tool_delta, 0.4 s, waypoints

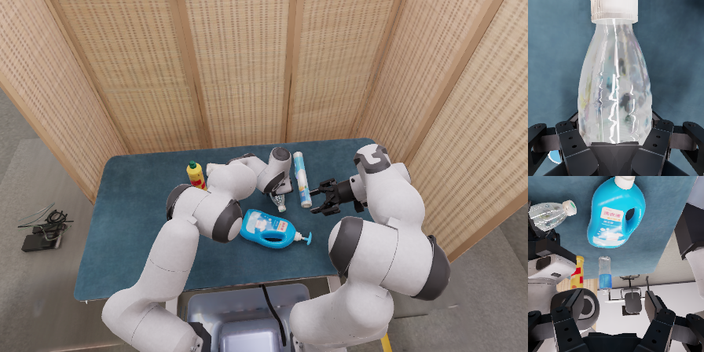R 186 990 579, -83 55 0, -5 -8 -100, 68. L 59 1236 773, -3 99 11, -96 0 -28, 56. Camera 1252, 0 82 57, 100 -1 0

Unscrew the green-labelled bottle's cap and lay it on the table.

R500500500500500500501 L500501497500501500455
